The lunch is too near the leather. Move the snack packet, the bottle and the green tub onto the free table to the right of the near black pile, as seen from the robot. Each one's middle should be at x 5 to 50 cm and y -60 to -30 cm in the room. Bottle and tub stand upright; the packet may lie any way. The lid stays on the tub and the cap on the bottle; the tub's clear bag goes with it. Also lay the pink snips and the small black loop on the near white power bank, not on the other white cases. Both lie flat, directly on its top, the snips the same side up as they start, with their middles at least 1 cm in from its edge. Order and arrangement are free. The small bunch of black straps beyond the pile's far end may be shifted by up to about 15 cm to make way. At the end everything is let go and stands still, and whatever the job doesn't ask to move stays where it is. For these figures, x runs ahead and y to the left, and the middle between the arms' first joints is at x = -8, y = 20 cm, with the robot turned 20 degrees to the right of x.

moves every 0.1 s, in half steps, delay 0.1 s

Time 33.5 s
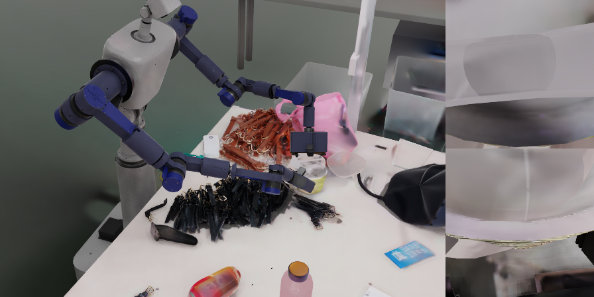C534 R583813649547568556577500436081e462755601 L590811672500587450400500499082e520760758

hold
hold
R502498506 L500498494
R503498509 L497500491
R503500509 L496500489
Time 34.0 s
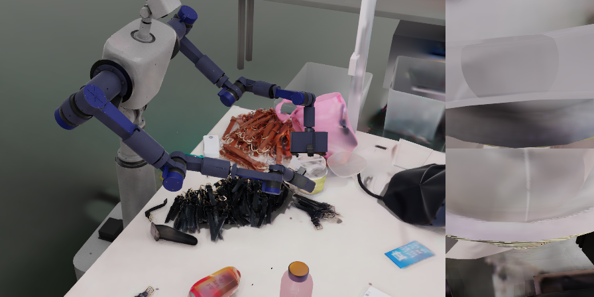C534 R584813649547568556576500435082e463754601 L590811672501587451400500498082e520760758

R504500511 L495498487
R502478510 L496476489
R500456506 L495456493
R499436504 L494436494
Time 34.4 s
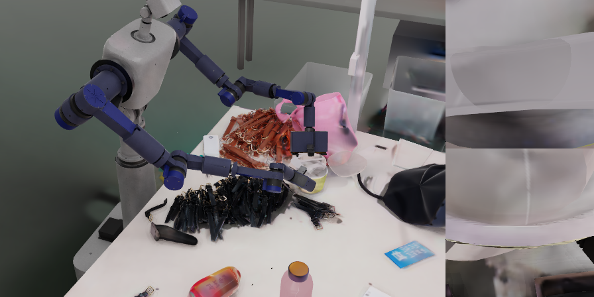C534 R584811649547569555576500435083e463753601 L591809672501588452400500497084e521759757

R501418504 L497418491
R494422494 L491420480496502499500
R489426481499496498500 L483424470494500500500
R476450456499494498500 L468450446489498500500
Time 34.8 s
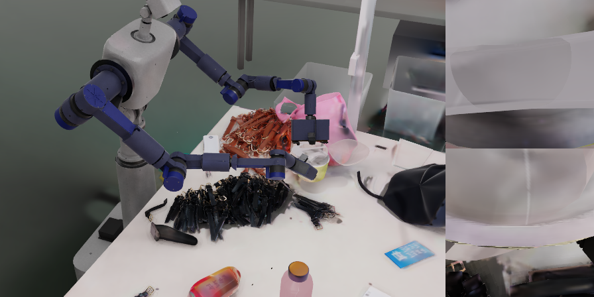C534 R583796648547569555576500435083e462754599 L590794671501587451400500496084e522756756

R464470436499492498500 L456470424487498498500
R454490419500492500500 L444486410485496499500
R450498414501492497500 L440496403483496500500
R448500408501490497500 L436498398482496498500
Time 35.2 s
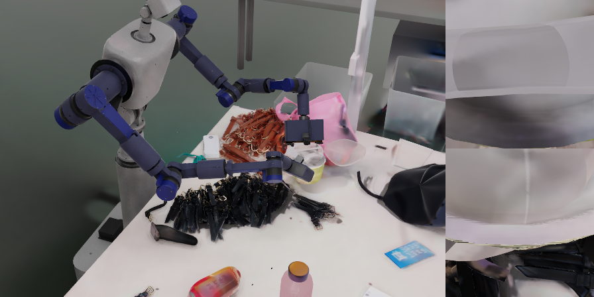C534 R577790635545569557579499438083e459758591 L583789658504584445400499492084e519758751

R448500408500490500500 L436498398482494498500
R448500408500490500500 L434500398482496498500
R447498406500490500500 L436498398482496498500
R445498407499490498500 L436498398483494495500
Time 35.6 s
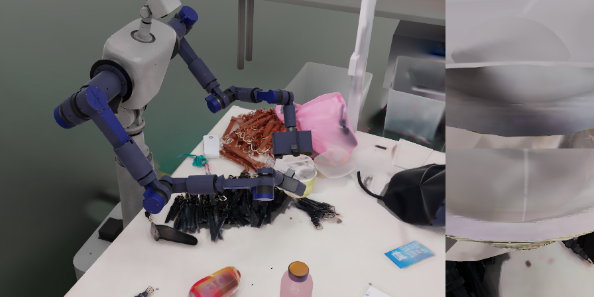C534 R565790613541569560582500443083e452764578 L569790635509576435401498485084e507763743

R446500409501490497500 L436496398483494495500
R447500411502490499500 L436496400483496495500
R448498408500490500500 L436498400484496497500
R449498412499490498500 L437496402484496497500
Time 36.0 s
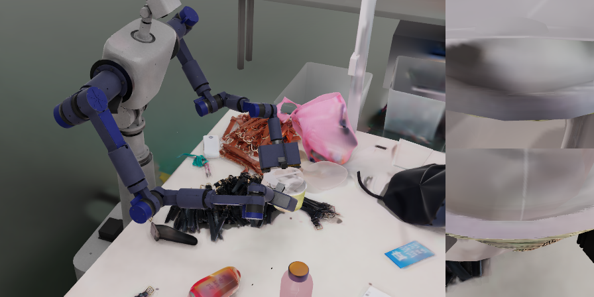C534 R555790595538569562585500448083e446765567 L558790617514569429402499480084e497765735

R447498413501490497500 L437494402483494495500e468492471
R450504414502490499500 L438500405485494495500e475490473
R453506421500492500500 L445504411485496495500
R464524443500494500500 L459520432489498493500
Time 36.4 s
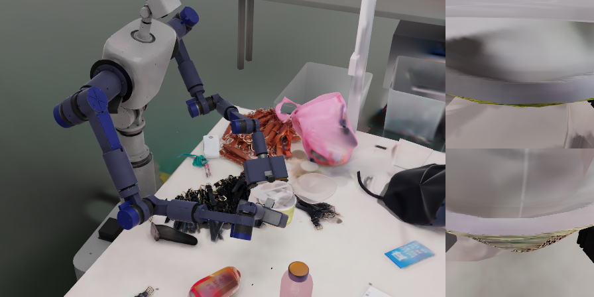C534 R544790575534569564588500453083e441764556 L546791598520561423404498473085e490764728

R476544464502494499500 L469538454492500496500
R488562485 L482556474e502496499
R496570499 L491566488e511498507
R498560507 L499558496
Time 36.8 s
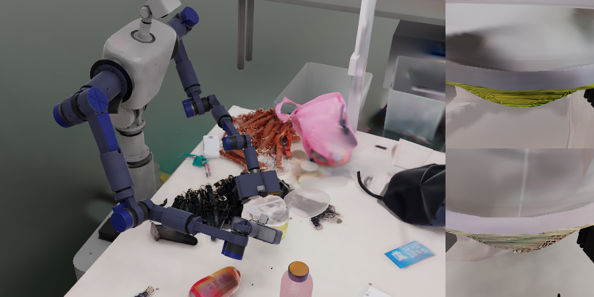C534 R538799565532569565590500456083e437764552 L540800588522556420404497472085e486762724

R498548507 L496542495
R498534507 L496528495
R500526506 L496520495
R499512496 L499508503e514504514
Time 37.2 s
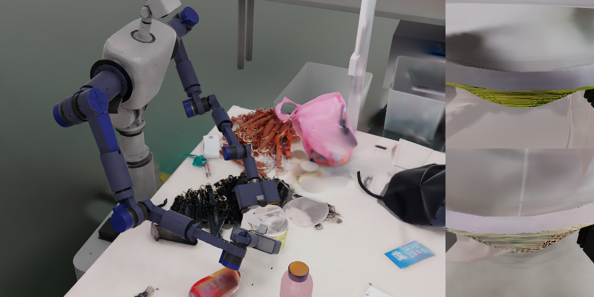C534 R538811565532569565590501456083e436766553 L540812588522556420404497472085e486762724

R500500500500500500500 L500500500500500500500
R500500500500500500500 L500500500
R497502503 L494496496
hold
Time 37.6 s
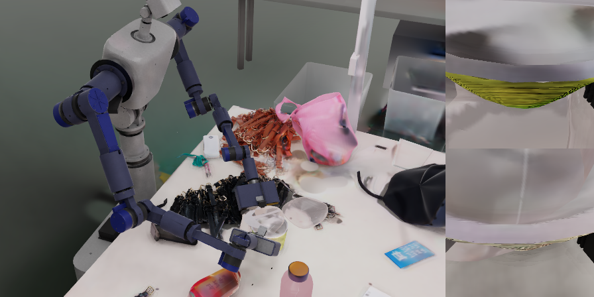C534 R538812565531569565590501456083e436766553 L539812587522556420404498472084e487762725

hold
L499496498
L499496498
L499498498
hold
L497496497
L499496498
R493492488 L493494517
R487488471 L488490536
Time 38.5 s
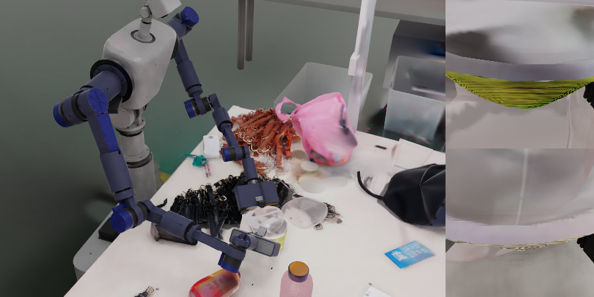C534 R537812565531569566590501457083e436766553 L539811588522556420404498472084e487763726

R487456471494498500500 L488464545501496504500
R489424476488498502500 L490440548506494506500
R493408481482494504500 L481418566514488510495e507522538
R493406486477492506500 L474412586520482514495e506516530
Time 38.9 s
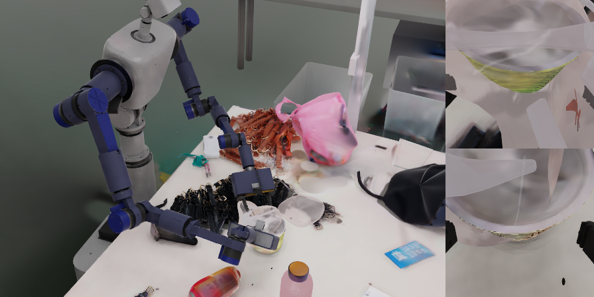C534 R535801561529572563591500459083e437763550 L535800596522558422405495470082e485769733

R504430511462488507500 L463442611528476518477
R515464537451486511500 L454474627533468522479
R524486560441482513500 L448490633537466525470
R528496571433478515500 L447492632537468527477e487504498
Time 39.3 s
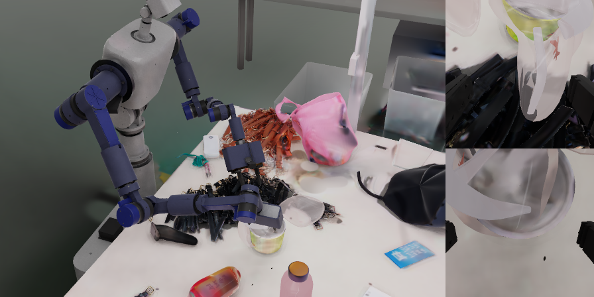C534 R536789564518590540595496468083e444755549 L527790621526577442414491449056e483772737

R528504577430478517500 L447500630537468525469e494502500
R531500580430478517500 L449506631535468526476
R525512593433480515500 L452530628532470523478
R520520608437480514500 L455550623529472521486
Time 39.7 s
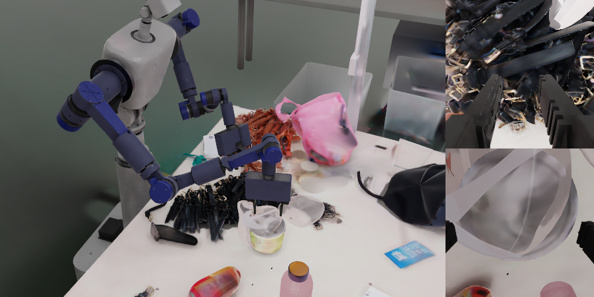C534 R542790580503600491599496485083e461745562 L516790649519594471431492428019e479774737

R512516587457484509500 L462572607523478517490
R507512561474490505500 L471586596520484514495e477534559
R501508527488496502500 L479568571514488510493e488526549
R501502508 L487550552511492507500
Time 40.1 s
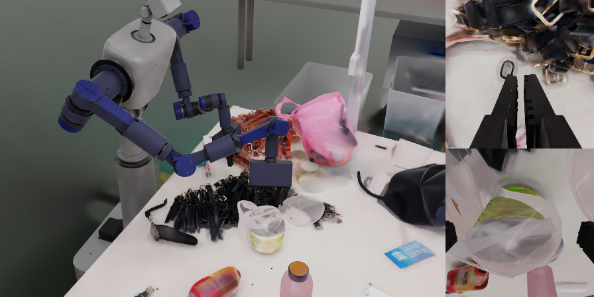C534 R544794596498593463600500496083e470739581 L509805671511599489444497417002e472780745

L492526524506496504500
L498508507
hold
hold
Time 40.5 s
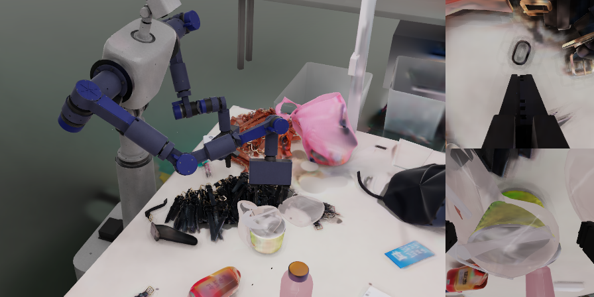C534 R544794597499593462600500496083e470740582 L507810675508599493446498416000e471781748

hold
R495528498 L503502497501488504500
R490556495500496500500 L507506495505478509500
R491570493 L508510493507476512500
R494576489 L509516490507476512500
R496568484 L506530494503486508500
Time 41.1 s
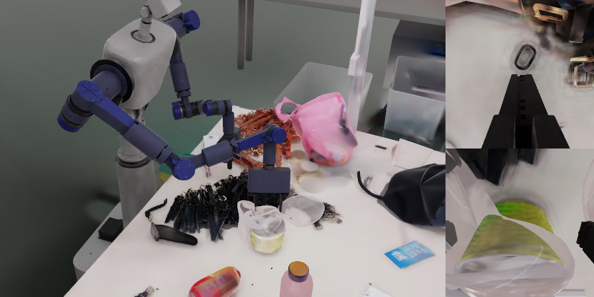C534 R543802596500593463600499498083e468743582 L509812674503600497458499409000e471780745

R497556480 L501542497
R497530474 L498534501e509506518
R497510469 L500522500e514504516
R499502456 L503516501
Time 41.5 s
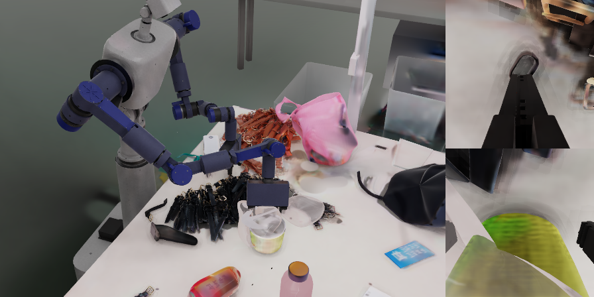C534 R542814591499593462600500498083e465747580 L509819673500600498464498407000e471780745

R500500441 L501516502
R499500432 L497510510
R497500433 L495502521
R496500431 L492500526
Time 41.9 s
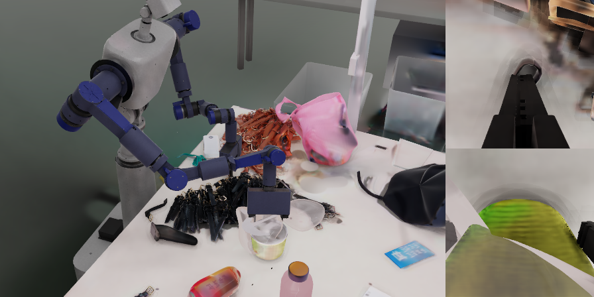C534 R542814579500593462600500498083e463748573 L509821674500600498464498407000e472781747

R498500430 L492502526
R498500430 L492502526
R497500433 L494502525
R497500437 L497486514500504500514
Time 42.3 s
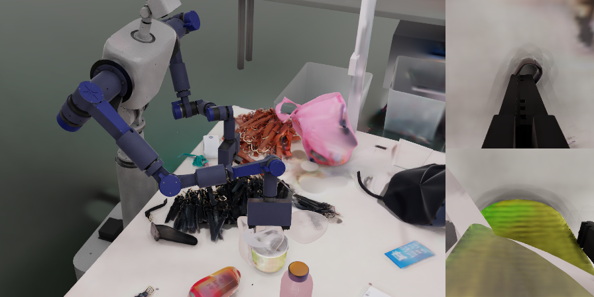C534 R542814565499593462600500498083e460748565 L508821679500600497464498407000e470783751

R499500445 L499468504499508498506
R499500479 L504468499498524494507
R500500511 L503474497495540493505
R500500513 L503474497493550492517
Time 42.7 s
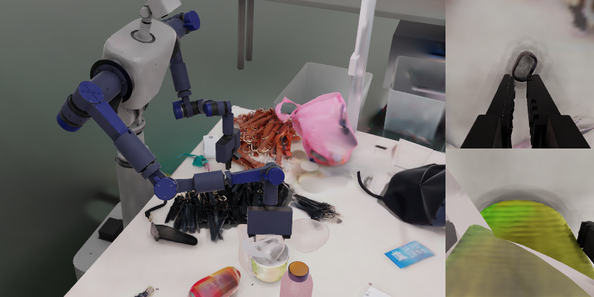C534 R541815556499593462600500498083e458747561 L507817681502600497456498410008e471783752

R502500506 L505470496492556490514
L506476498495542493512
L506484498498528494506
L502492499499514496500
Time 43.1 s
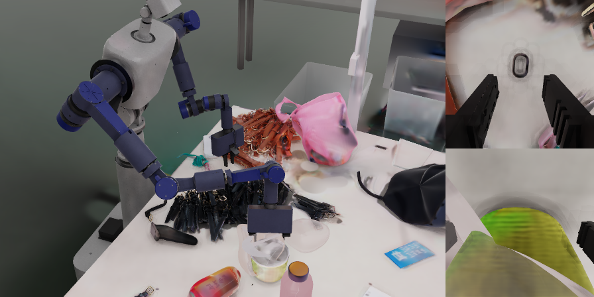C534 R542815558499593462600500498083e459747562 L508811680506599491425498434030e478783757

hold
hold
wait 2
L501522496509500507500
L501544491517502513500
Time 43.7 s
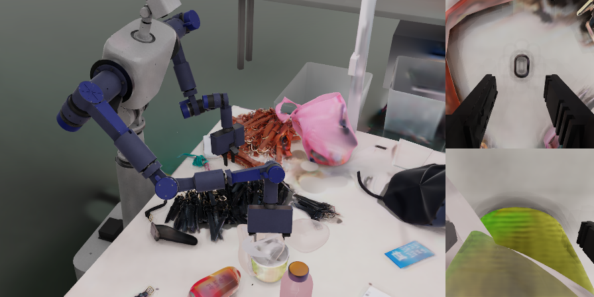C534 R542815558499593462600500498083e459747562 L508811680505600492423499437031e479783757

L502548493512502509500
L501546497
L497534499
L498522501
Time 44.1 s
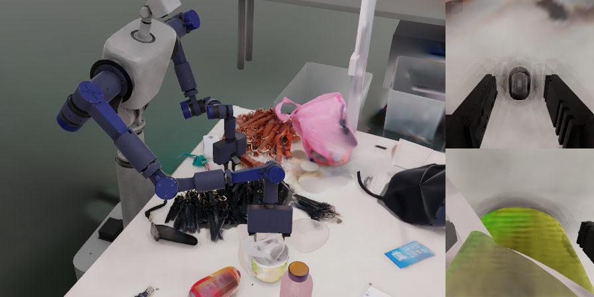C534 R542815558499593462600500498083e459747562 L509819679501600498422499437031e480782755

L500510500501500502478
L501502502501500502478
L500500500500500500489
L500500500500500500494
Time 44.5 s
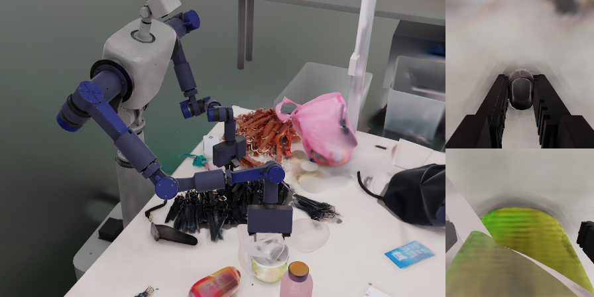C534 R542815558499593462600500498083e459747562 L508822679500600498422499437015e480782756

L500500500500500500494
L500500500500500500494
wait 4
R499474504 L500476500
R499450509 L500450500
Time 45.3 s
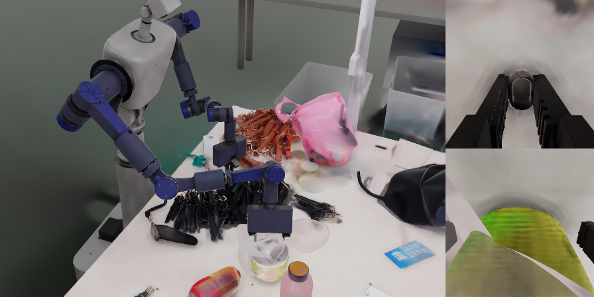C534 R541814558499593462600500498083e459747562 L508822679500600499422499437015e480782755

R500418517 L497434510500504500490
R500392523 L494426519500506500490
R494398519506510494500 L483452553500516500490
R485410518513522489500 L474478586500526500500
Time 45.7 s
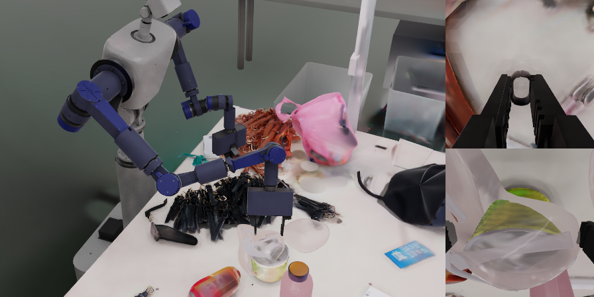C534 R541796563499593463600499496083e461744560 L507808683500600498419499441007e481781755

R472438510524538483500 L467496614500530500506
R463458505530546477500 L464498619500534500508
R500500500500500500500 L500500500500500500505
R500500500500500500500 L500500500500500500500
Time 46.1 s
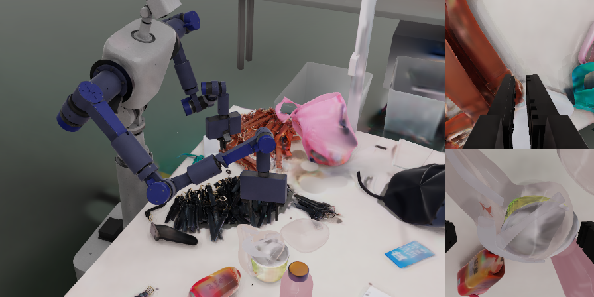C534 R536784564503597476596491474083e458745556 L502807702500600498410499457007e480785770

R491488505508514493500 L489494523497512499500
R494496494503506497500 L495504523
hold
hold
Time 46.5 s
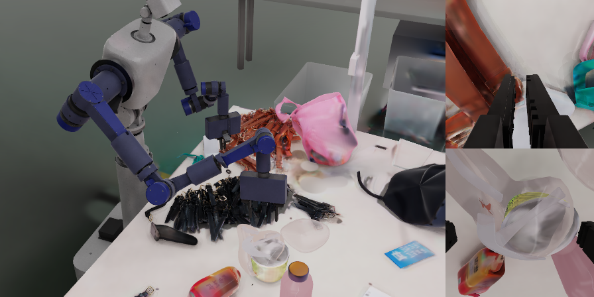C534 R536783564504597477595489470083e457745556 L501806703500600498409499459007e479786771

hold
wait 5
R492494501507510495500 L503502486500494500521
R484486502514520491500 L506504475497490499521
R471480502522534484500 L508506469497488497510
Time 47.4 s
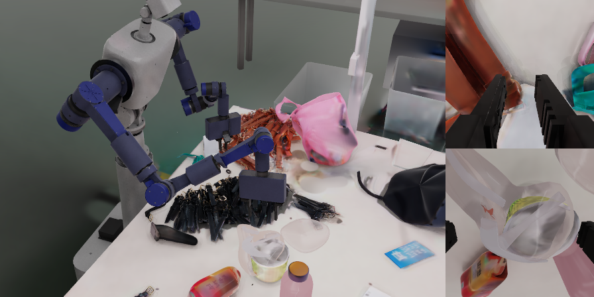C534 R535782565506598480593488466083e456747556 L501807702500600498410499457023e480785769

R463474503529546479500 L510508469497488497500
R458472500532550478500 L510506469497488499500e516494490
R456470501532552476500e443548484 L510506469497488499500e517494489
R456470501532552476500e442548487 L510506469497488497500
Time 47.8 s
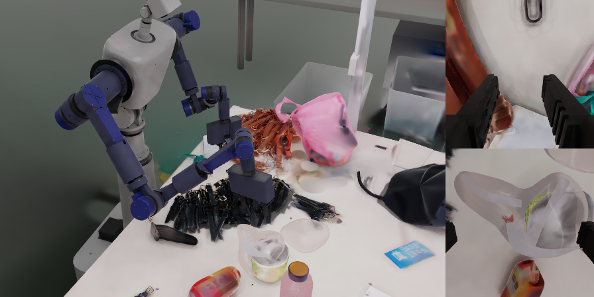C534 R528776566518598498573485433083e447757554 L504808695502600495414499449028e480785766

R456468501532550476500 L510506469497488497500
R460472502530548477500 L508506469495488498500
R460472502530548477500 L510506469495488498500
R471480502522534484500e456534507 L508506469497488499500
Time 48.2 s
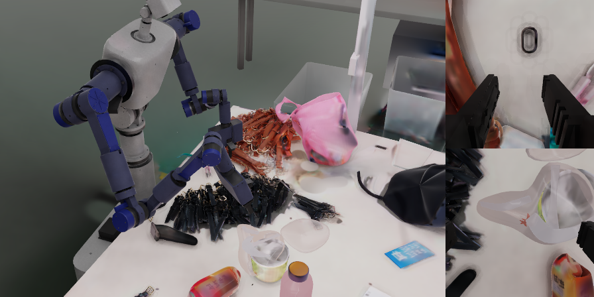C534 R519769566537592510540493409083e436767555 L505810688504600493419499441028e481784763

R481488500513522489500e468516493 L509504471497488499500
R490494497507510495500 L505502483497494499500e509496495
R496500499 L501500496e510498503
hold
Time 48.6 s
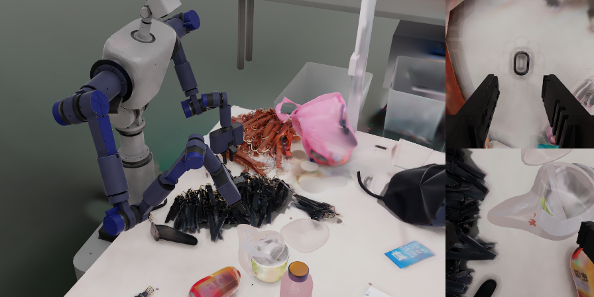C534 R515767567545588512526500404083e430771556 L507810684506599492423499436028e481783760

hold
hold
L502522495509504507500
L503544490517506513500
L503548490512504509500
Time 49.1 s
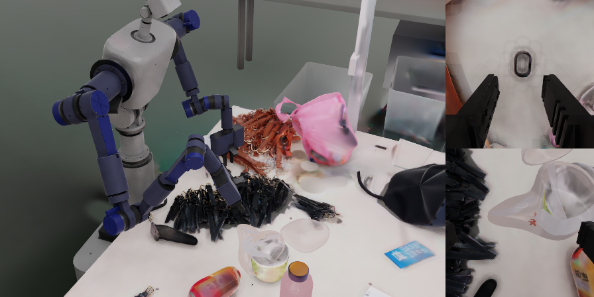C534 R515767567545588512527500404083e430771556 L507814683502600496422500437028e482783760

L502548495
L500536500
L499522503
L500508500501500502479
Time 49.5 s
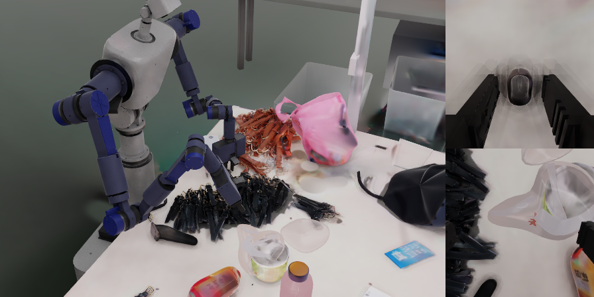C534 R515767567545589512527500404083e430771556 L507822682500600499422499438028e483782759

L500502500501500502479
L500500500500500500490
L500500500502500499493
L500500500500500500493
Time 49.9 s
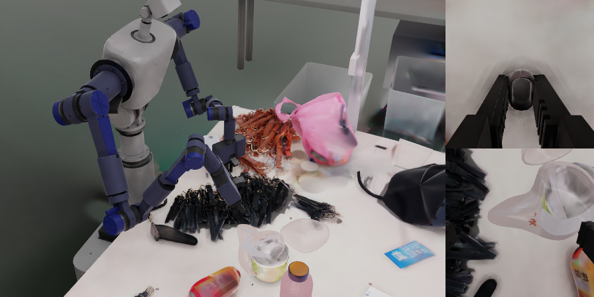C534 R515767567545589512527500404083e430771556 L507823682499600500422499438014e482782759

L500500500500500500493
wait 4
L500476500
L500452500
L498434507500504500490
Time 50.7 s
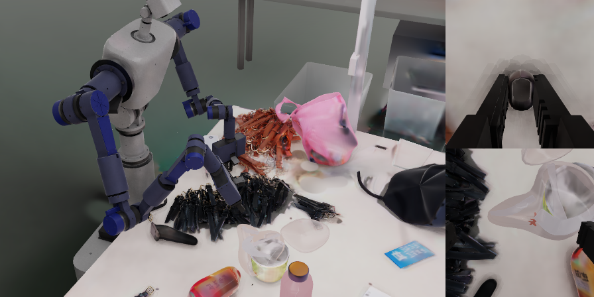C534 R515767567545589512527500404083e430771556 L507820682499600500421500438014e483782758

L495426517500506500490
L484450550497516499490
L475476579498526501490
L469494609503530501490
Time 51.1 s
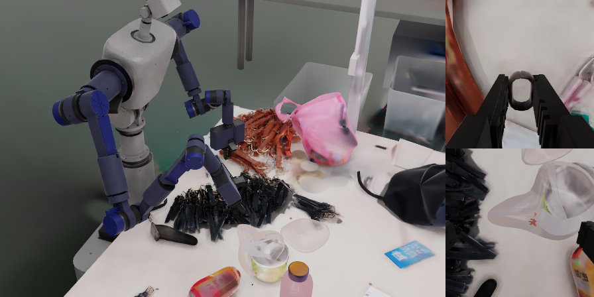C534 R515767567545589512527500404083e430771556 L505807689500600499416499446014e485782761

L464498619502534499490e507516614
L462502624500536500490e510508628
L464502625500536500490
L463502622502534499490
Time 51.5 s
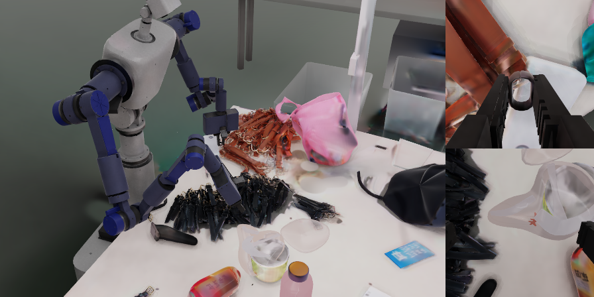C534 R515767567545589512527500404083e430771556 L498806714500600499405500469014e485784783

L463500622502534499490
L471506597503528501490e509472620
L477510572503520501490e516466603
L491528539500512500490
